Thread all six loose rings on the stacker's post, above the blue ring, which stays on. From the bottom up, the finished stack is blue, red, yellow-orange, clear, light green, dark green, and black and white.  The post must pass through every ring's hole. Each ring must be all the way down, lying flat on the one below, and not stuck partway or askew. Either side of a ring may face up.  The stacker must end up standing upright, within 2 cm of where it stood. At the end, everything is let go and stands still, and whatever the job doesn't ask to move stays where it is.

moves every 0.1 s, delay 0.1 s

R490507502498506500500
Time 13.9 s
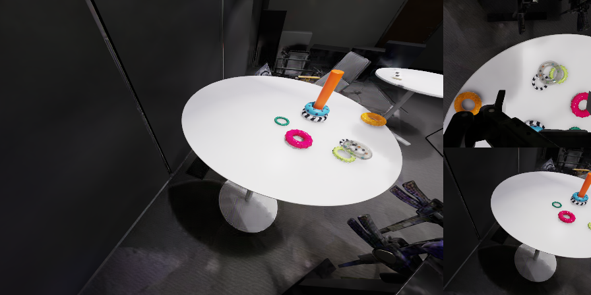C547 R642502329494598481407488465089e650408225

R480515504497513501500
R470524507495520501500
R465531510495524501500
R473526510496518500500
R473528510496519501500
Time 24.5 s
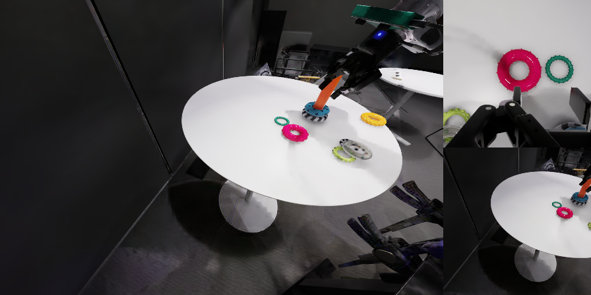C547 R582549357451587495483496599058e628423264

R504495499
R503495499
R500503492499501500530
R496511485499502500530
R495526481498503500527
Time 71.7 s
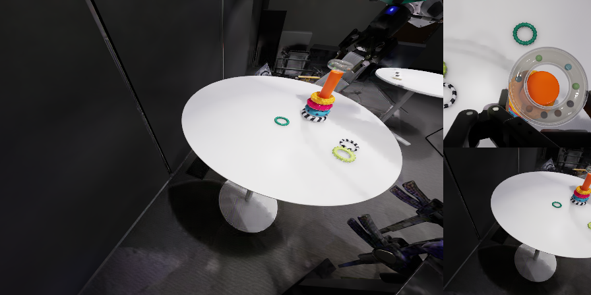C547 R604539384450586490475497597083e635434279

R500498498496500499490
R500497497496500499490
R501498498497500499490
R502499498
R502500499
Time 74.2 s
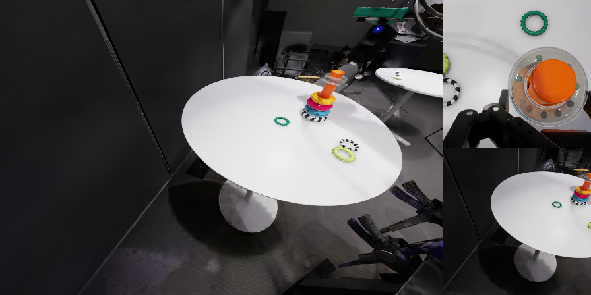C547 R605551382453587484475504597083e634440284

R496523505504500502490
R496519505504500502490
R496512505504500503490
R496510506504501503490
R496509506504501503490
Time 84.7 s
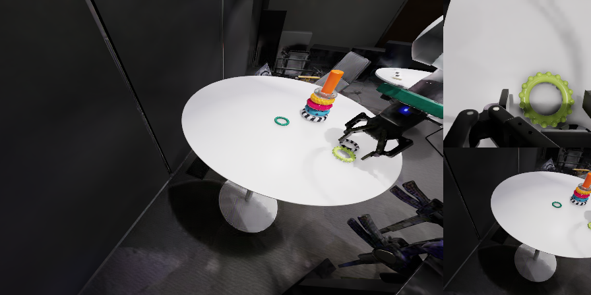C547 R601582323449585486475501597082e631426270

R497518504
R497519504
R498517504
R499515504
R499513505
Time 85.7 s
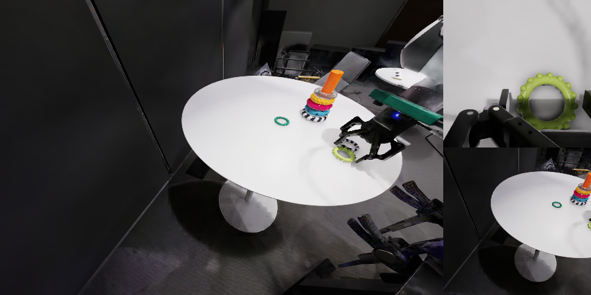C547 R600586323451586487475500597082e629429272

R501504502
hold
hold
R501497500
R501497500
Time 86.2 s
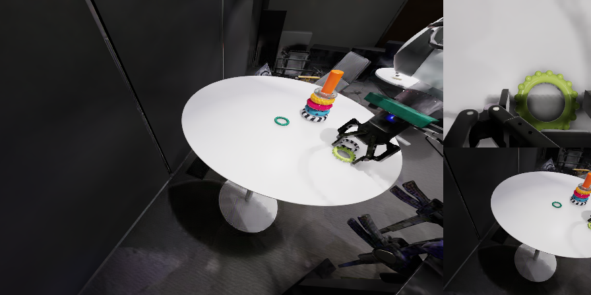C547 R600588324452587487475501597082e629430274

R500498499
R500498499
R499498499
R499498499
R499498499
R500498499
R500498499
R500498499
R500498499
R500498499
R500498499
R500498499
R500499498
R501499498
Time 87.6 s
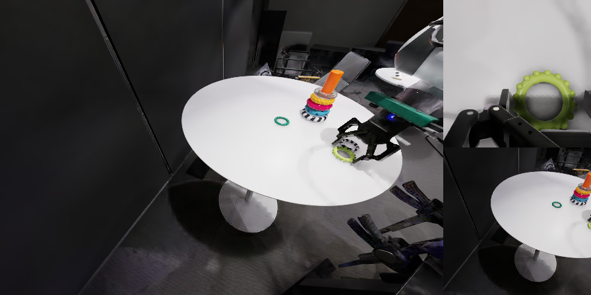C547 R600588324451586487475500597082e629430274

R501500497
R501500498500500500465
R500500498500500500465
R500499499500500500468
R500499500500500500478
R500501500500500500482
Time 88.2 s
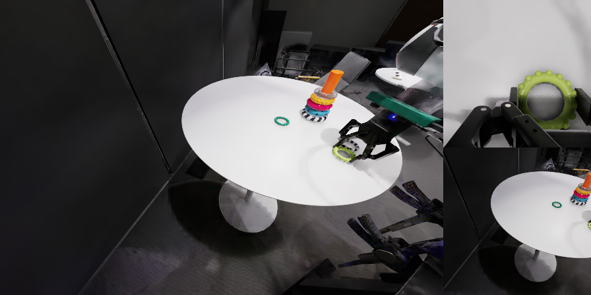C547 R600587323451586487475500597065e630429273

R500501500500500500482
R500501500500500500482
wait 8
R500491501
R500482501
R500464504
R500449506
R500433511
R500423515
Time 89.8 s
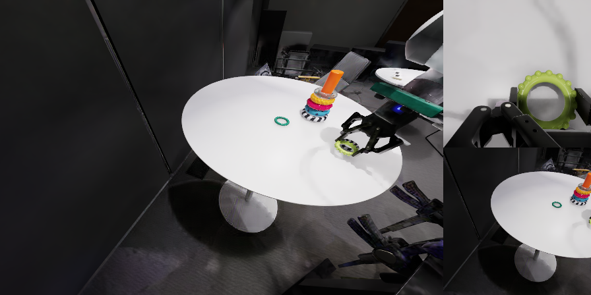C547 R600578327451586489475498597065e632425267

R500420521
R500422526
R499429535
R499435543497501498490
R499445551497501498490
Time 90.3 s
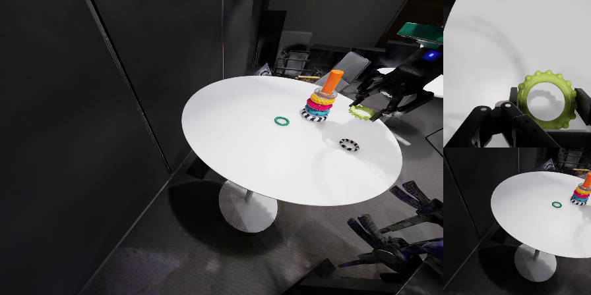C547 R600549339450586490475497597065e637417256

R500453558496500498490
R501466557496500497490
R502479556496500497490
R503490554496500496490
R503500540495500496490
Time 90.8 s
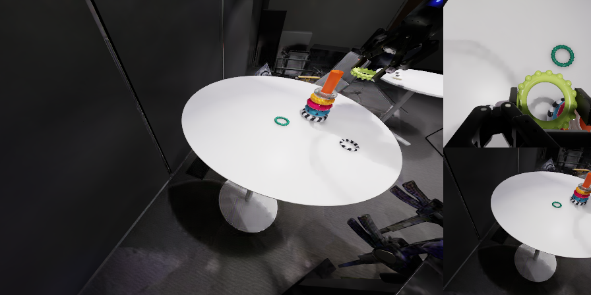C547 R600532358449585491476495597065e637418259

R503505541495500496490
R503506542495500497490
R503506542496500497490
R503508540496500497490
R502510535496499496490
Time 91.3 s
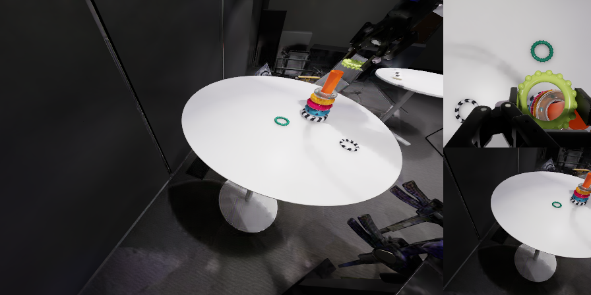C547 R600532372449585491476496597065e635424268

R501510529496499496490
R501510522496500496490
R501511517496500497490
R502512513496500497490
R502513511496500497490
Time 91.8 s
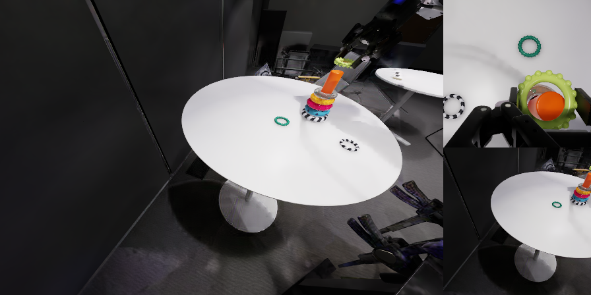C547 R600534379449586490476497597065e634429274

R502512509496500497490
R501512508496500497490
R500513507496500497490
R500511506496500497490
R500510505496500498490
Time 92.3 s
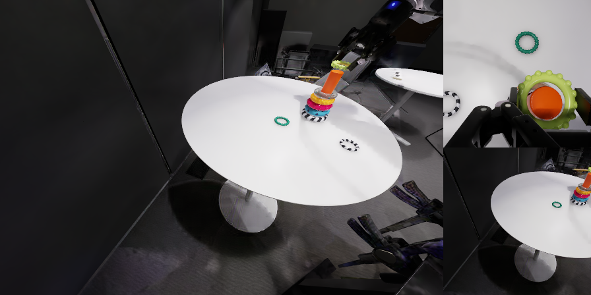C547 R600536381450586490475497597065e634432277

R500508504497500498490
R500507503497500498490
R499505502497500498490
R499505502497500498490
R499505502497500498490
R499505502497500498490
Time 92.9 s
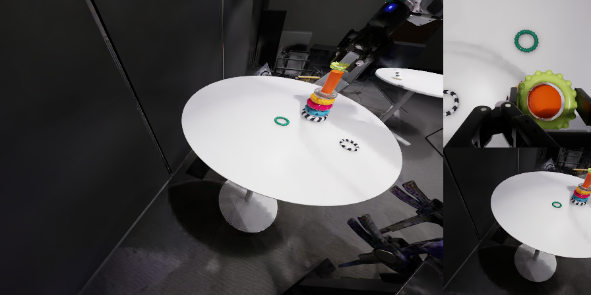C547 R600537382450586489475498597065e634433278

R500505502497500498490
R500504501498500498490
R501503501
hold
hold
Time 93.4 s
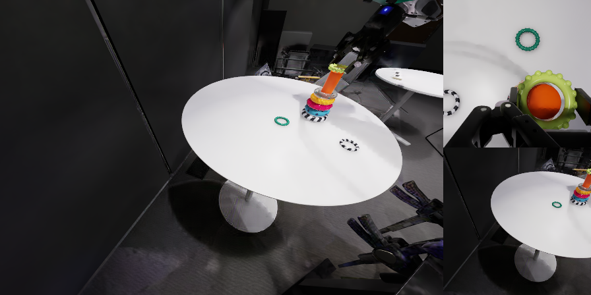C547 R600539383451586487476500597065e634434280

R500498499
R500498499
R500499498
R500499498
R500499498
R500499498
R500499498
R500499498
R500499498
R500499498
R500499498
R500499498
R500499498
R500499498
R500501499
R499503499
R499505500
R499506501
R499508502
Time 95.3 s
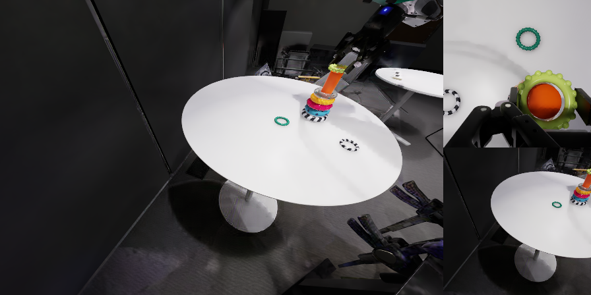C547 R600539382451586487476501597065e634435280

R498510503
R498512505
R498514506
R498513507
R499515508
